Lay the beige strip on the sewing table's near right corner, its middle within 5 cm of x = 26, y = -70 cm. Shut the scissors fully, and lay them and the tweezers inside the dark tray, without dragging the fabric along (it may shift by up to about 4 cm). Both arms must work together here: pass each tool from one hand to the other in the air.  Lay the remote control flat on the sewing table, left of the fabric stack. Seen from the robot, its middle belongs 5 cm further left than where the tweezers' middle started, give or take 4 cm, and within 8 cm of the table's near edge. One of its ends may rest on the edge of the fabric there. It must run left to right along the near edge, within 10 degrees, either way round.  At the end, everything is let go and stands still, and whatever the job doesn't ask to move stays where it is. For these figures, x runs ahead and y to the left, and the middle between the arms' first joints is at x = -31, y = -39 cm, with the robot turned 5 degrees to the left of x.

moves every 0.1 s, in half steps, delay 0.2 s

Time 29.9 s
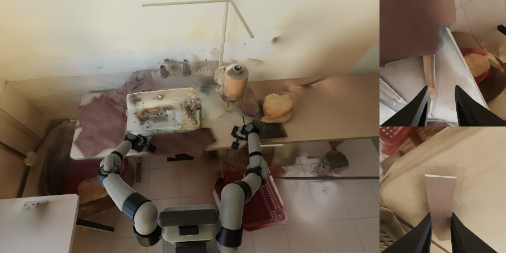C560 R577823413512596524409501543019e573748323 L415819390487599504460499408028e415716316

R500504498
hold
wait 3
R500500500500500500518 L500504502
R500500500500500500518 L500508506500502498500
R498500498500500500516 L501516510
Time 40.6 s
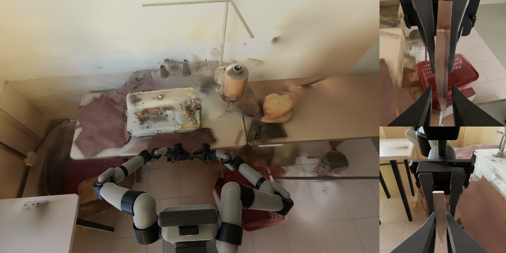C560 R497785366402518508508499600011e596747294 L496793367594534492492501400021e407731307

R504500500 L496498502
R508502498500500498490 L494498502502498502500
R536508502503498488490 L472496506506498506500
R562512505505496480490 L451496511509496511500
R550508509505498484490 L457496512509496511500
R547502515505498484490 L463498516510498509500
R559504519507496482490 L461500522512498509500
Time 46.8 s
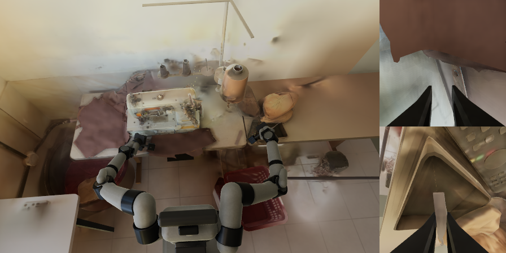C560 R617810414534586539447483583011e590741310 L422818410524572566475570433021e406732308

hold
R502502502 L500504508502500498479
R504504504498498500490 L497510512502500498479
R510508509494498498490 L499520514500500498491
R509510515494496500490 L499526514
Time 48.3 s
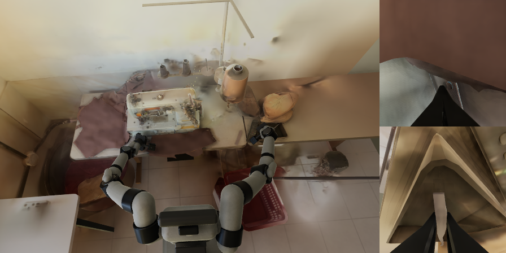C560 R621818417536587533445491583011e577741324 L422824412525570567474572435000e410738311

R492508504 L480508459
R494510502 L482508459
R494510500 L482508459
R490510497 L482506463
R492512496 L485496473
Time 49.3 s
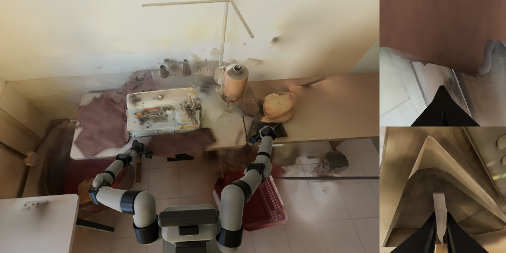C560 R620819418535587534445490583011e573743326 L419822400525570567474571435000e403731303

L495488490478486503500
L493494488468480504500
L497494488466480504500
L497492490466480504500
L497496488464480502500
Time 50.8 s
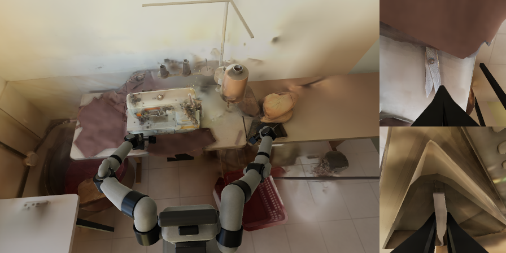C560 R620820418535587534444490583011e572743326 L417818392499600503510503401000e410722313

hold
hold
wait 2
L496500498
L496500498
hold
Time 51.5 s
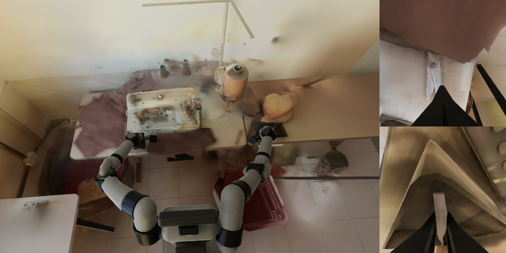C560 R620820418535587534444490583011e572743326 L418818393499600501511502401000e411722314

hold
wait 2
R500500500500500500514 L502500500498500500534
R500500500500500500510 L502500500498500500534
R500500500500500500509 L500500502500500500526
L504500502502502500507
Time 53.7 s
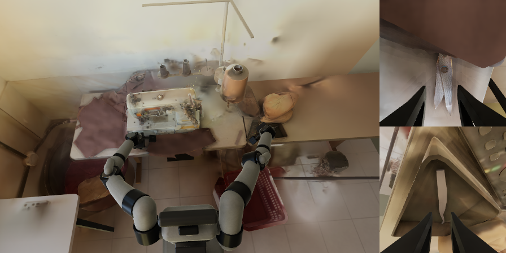C560 R618814414534588532444491583020e566725333 L416823396500600501512501401033e414727317

R496480506 L496506498
R498484506 L496506498
R498484506 L496506498
R498482504 L496506498
R498480504 L496508498
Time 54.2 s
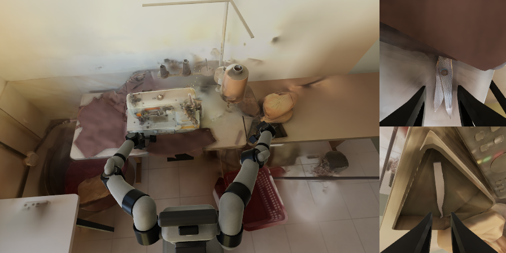C560 R617811415534588533445490583020e564722334 L416824396500600500512500401033e415728317

R498484506 L496506498
R500488508
R502494506
R502494504
R504494502
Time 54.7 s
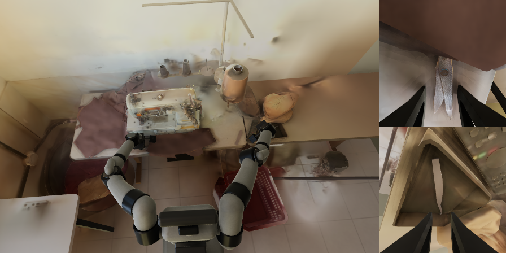C560 R617809415534588533445490583020e563720335 L416825396500600500512500401033e415728317

R502494502
R502496500
R502496502
R500496504
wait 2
R504496502e504500498
R511482513504502500500e510500495
R521464525510504501500e519500491
R533450526510508499500e529498486
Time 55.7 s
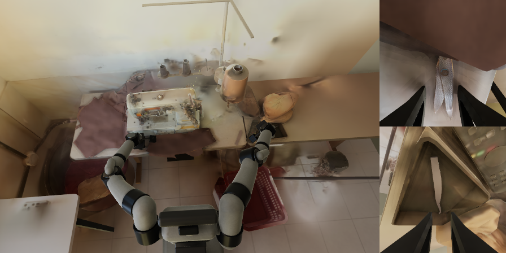C560 R617808416534587535444489582020e564719335 L416825396500600500512500401033e415728317

R536440528512508501500e537498480
R530436528512508503500e544496474
R525438521510506505500e548494471
R511450511506504506500e548494467
R494464500501502510500e548492463
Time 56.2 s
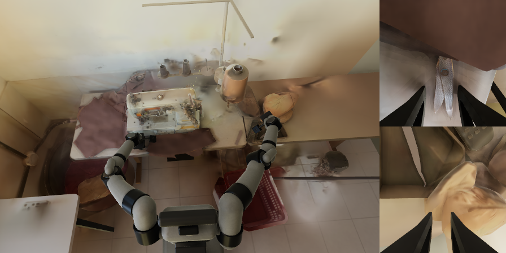C560 R621793425534584543448479583020e571718330 L416825396500600500512500401033e415728317

R479478485497502512500e548490459
R470492470491502514500e547486457
R464506456487500515500e542486458
R459510448485500519500e540486458
R458524436479500519500e534488460
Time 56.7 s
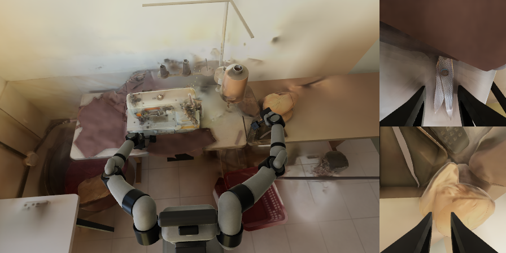C560 R614786424524588542450475583020e582716322 L416825396500600500512500401033e415728317

R460528434479500517500e528488464
R464530436481500513500e524490469
R473524448485502511500e517492475
R488514467490502507500e511496485
R499508484e504498494
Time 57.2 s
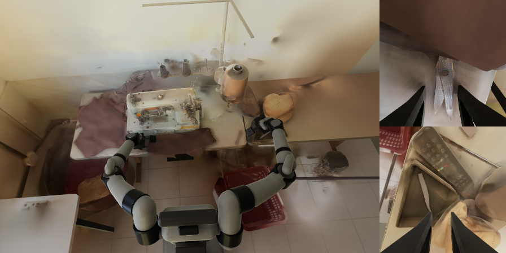C560 R601790410509595529452479585020e589713314 L416825396500600500512500401033e415728317

R500506492
R498504496
R500502496
R498502496
R500504496
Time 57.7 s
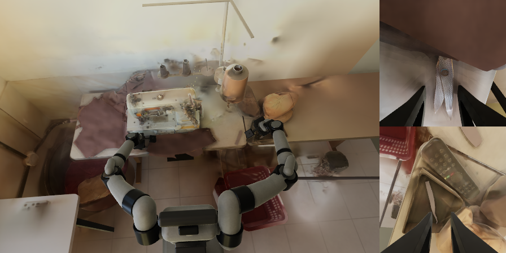C560 R601791408508596526453481586020e590712312 L416825396500600500512500401033e415728317

R500502498
hold
hold
R500502500500500500540 L498502498498500500466
R500502500500500500540 L498502498498500500466
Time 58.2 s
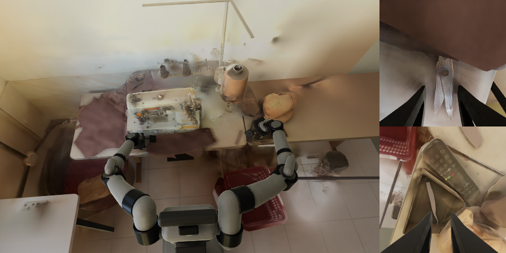C560 R601791407508596525453481586020e590712312 L416825396500600500512500401033e415728317

R500500500500500500540 L500502496500500500480
R500502500500500500522 L502502496500500500486
R500502500500500500511 L502502498500500500486
L502502498500500500486
hold
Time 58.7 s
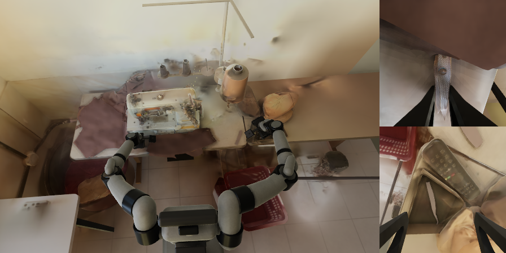C560 R601792407508596525453481586074e590712312 L416825396500600500512500401014e415728317

hold
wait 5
R490492495500502504500 L492500498
R480484491497502510500 L484498497
R463470484493504518500 L467498490
R453456479493506524500 L449496485
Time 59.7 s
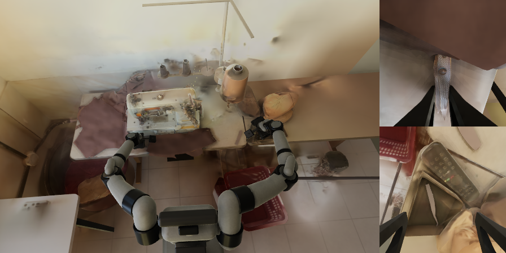C560 R599792407505597525454481586075e590712312 L416825396500600500511500401014e414728317

R463458488497502518500 L451496487
R467460486495502518500 L443496487
R455460477491504524500 L437494486
R457464480495502520500 L435494484
R453468481495504520500 L429482480498496500490
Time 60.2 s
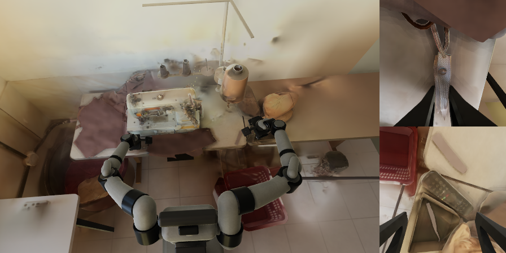C560 R589784402488598519461478590075e592708309 L410825393501600500510500400014e412727315

R500500500500500500500 L500500500500500500490
R500500500500500500500 L500500500500500500490
R498496500 L514496507
R488492499 L518502509
R498496500 L518502509
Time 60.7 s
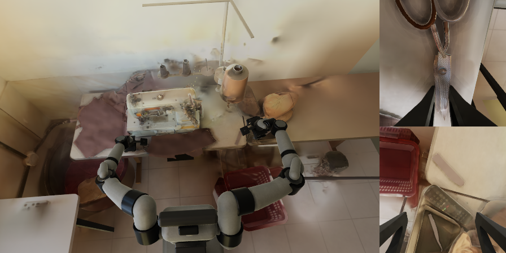C560 R584781400481597516464477591075e593706307 L403825390500600499512499401014e410727313

R498496502 L516502509
R496496502 L514500509
R498496502 L512498509
R486498495500500506500 L498494506504502498490
R474498491497502510500 L484488505
R455498479493504518500 L468472498504502494490
R441498473493506524500 L459458490503500488490
R461498480495504518500 L460460494502498492490
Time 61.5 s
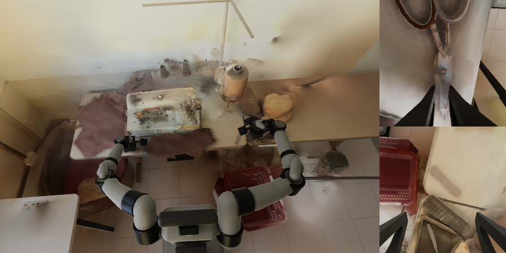C560 R578780398474595515466476591075e593706306 L403825390502600499509499400014e409727312

R465500480495504516500 L488442497503500488490
R451496477495506522500 L520428493503504478490
R453500477495504520500 L520426497503504478490
R455500479493504520500 L516440493503500482490
R455500477493506522500 L543450490501502480490
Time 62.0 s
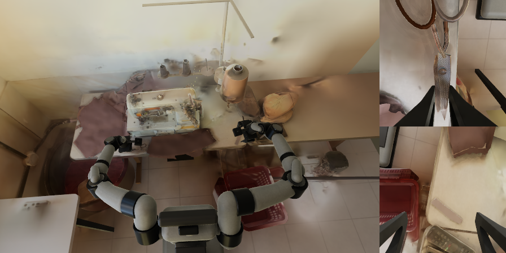C560 R565779392457590511473476593075e594705303 L401815386515599500508499400014e404722307

R451502477493504522500 L561454491501504480490
R455504477493504520500 L564462496503504480490
R457502480493506520500 L562470496503502480490
R455502479493506520500 L564480494503502480490
R471504486495504514500 L544484498503500488490
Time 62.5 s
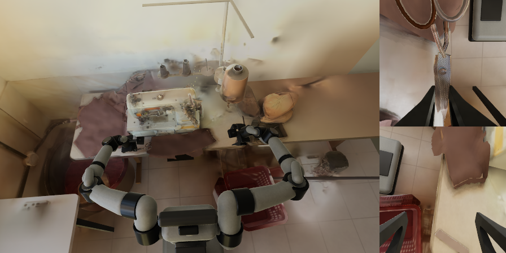C560 R553778387441581507480477595075e595705302 L414806382532595499505498400014e401717302

R473504484495504514500 L546484499503500488490
R465500484495506518500 L554484497503500484490
R455500479495504520500 L570480496503502480490
R471502484495502514500 L548486499503502486490
R475502487495504514500 L546486499503500486490
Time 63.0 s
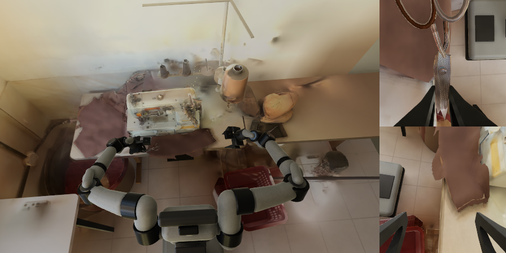C560 R543778383430571506487479597075e596706301 L429804380545589499503498400014e400716300

R467500484495504520500 L556484497503500482490
R457502480495504522500 L575482492503502478490
R473504484495504514500 L548486499503502486490
R473500486495502516500 L548486499503502486490
R467496488495504520500 L560480499503502480490
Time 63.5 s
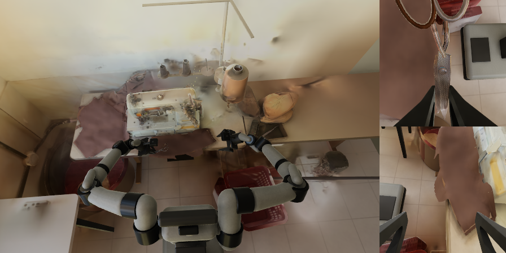C560 R534778379421561505492482598075e596708300 L444802377557582498501497400014e399717300

R459498484495504522500 L574480496503504476490
R457500480493504524500 L576482494503504476490
R459500480493504526500 L578480496503502474490
R465502482495504522500 L568480498503502478490
R461502482493504524500 L566482498503504476490
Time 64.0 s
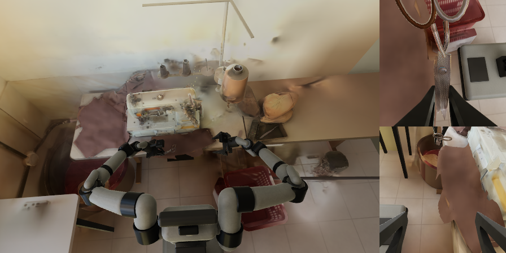C560 R526777375412546505499486599075e596711300 L459801374569572497499497400014e400721300

R455498483492506530500 L572480498506504472490
R465500486493504524500 L556484499505502478490
R465502482493504524500 L558480499503502476490
R461496484492506530500 L564476502504502470490
R453496483490504530500 L570476502504504466490
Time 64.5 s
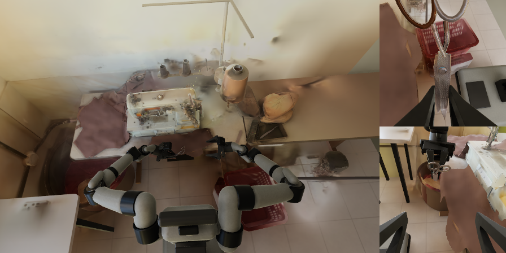C560 R518777372404528506505493600075e596717301 L474800370582558495496497400014e401727302

R453500483491502524500 L566484498504504466490
R470496494497502514500 L534488504503500478490
R474494499500502506500 L528488506503500482490
R476494503 L528486508503500482490
R472492498 L532484508503502482490
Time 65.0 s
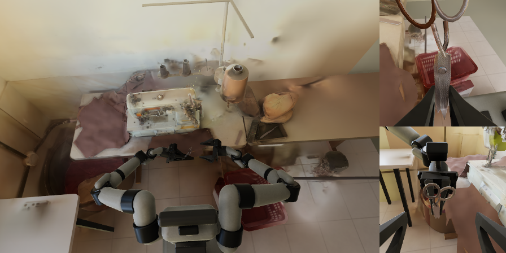C560 R509776369401511508508499600075e595723303 L489797368593537493492499400014e404737303

R478496501 L528490504503502486490
R482496501 L518492507502500492490
R484496501 L514490509504500494490
R484496501 L511490511504500494490
R490498501 L507492512
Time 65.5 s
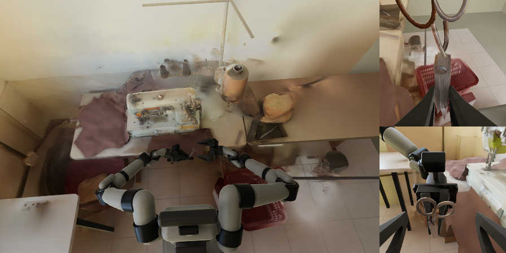C560 R504775369401509509509500600075e595724304 L495797367596528491491500400014e406742304

R490498499 L505494512
R490498499 L503494512
R488498499 L505494512
R486498501 L505496512
R490500499 L503496512
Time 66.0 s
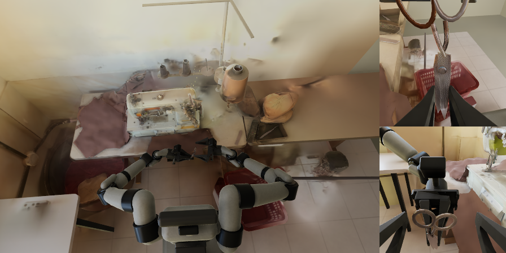C560 R502774369401509509509500600075e594724304 L498797367596525491491500400014e407744304

R494500500 L499496512
L497496512
L495498512
L495496512
L498496508
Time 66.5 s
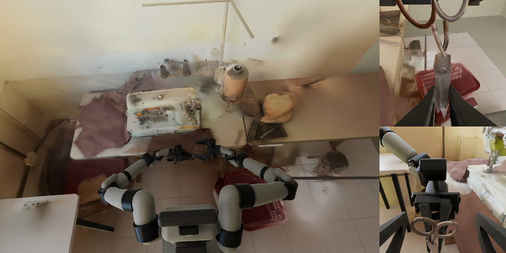C560 R501774369401509509509500600075e594724305 L499796367597525491491501400014e408744305

L498496506
L498498504
hold
hold
hold
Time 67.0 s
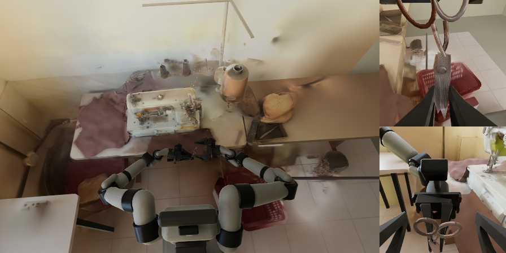C560 R501774369401509509509499600075e594724305 L499796368596525492491501400014e408744305

hold
R500500496500500502460
R498500494500500502460
R498500494500500502460
R500498498500500500460
R500498498500500500460
R500498496500500502460
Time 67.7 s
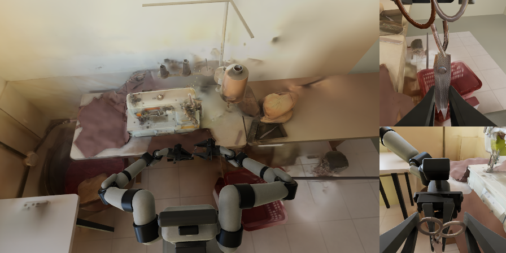C560 R501774369401509509509500600049e594724305 L499797368596525493492502400014e408744305

R500498496
hold
R498496498
R498496498
hold
L500500500500500500540
L500500500498500500540
L500500500498500500540
R504506504 L502500498500500500537
R504506502 L502500500500500500524
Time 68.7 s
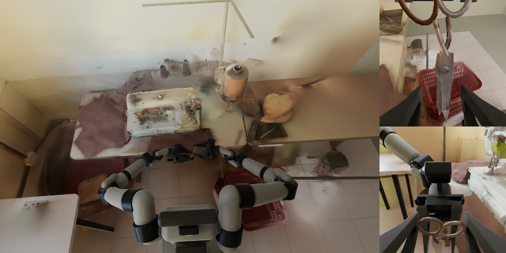C560 R500773368401508508508499600049e594724305 L499796368596525492492502400047e408744305

R502504502 L500500502500500500512
hold
hold
hold
hold
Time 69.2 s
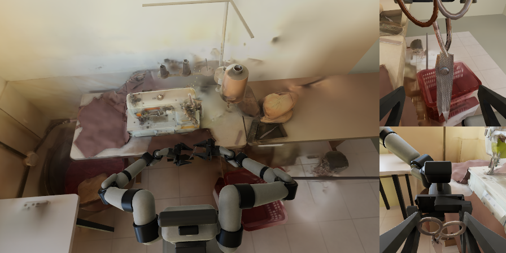C560 R500773368401508508508499600049e594724305 L499796368596525492491502400077e408744305

R506502500500500498490 L498500500498498500500
R510502501
R536508504503502488490 L490500501494494506500
R564516508503504478490 L484496501487490509500
R552512507503504482490 L486496503492492506500
R549508513503502484490 L486498503492492506500
R557512517503502480490 L484500501488490507500
R573514524503502476490 L480498501485488509500
R555506521503502482490 L486496505492490506500
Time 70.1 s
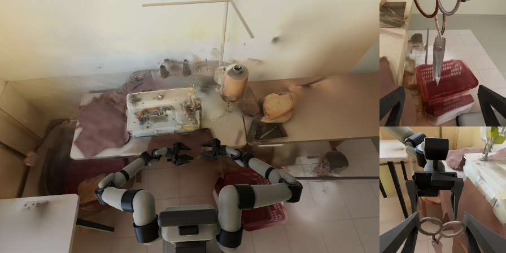C560 R511777370403520511511497599049e596719302 L496796368595530495497494400077e406740304

R549502523503502482490 L486498503492490506500
R559508525503502478490 L486500499488490507500
R570506532505504476490 L482498501485488509500
R557502525505504482490 L486496503490492505500
R551504521503502484490 L488498501490492505500
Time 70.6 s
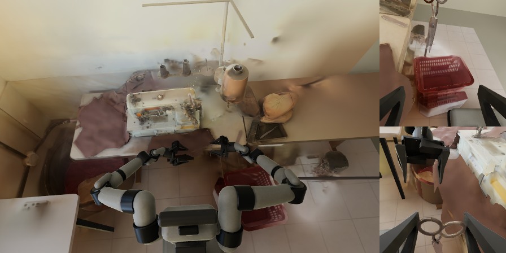C560 R525780375408536514513493599049e597714300 L493795369594535499505484401077e403735303

R559508525503502480490 L486500499488490507500
R572508532505504476490 L482498501487488509500
R551500523503502482490 L486498501492492508500
R551502523503502482490 L488498501490492507500
R561506525503502480490 L490500499488490507500
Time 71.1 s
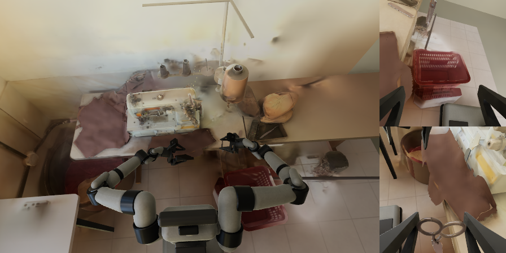C560 R540782381415549519515489598049e597711299 L490794369592540502513476404077e402730302

R574508532503504476490 L486496501488488507500
R549502523503502484490 L488498501490490505500
R547502523503502484490 L490498501490490507500
R555506525503502480490 L492496502487490509500
R570506534503504476490 L492492502487490509500
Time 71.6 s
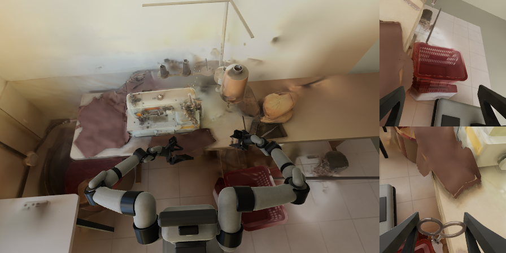C560 R554785387424562522516484598049e597710299 L487793370589545505521468408077e401727301

R547498525503502484490 L492494504492492506500
R543500522503502484490 L492496502490492505500
R555506525503502480490 L492498502487490509500
R570506534503504478490 L494492504487488509500
R547500525503502486490 L498492502492492506500
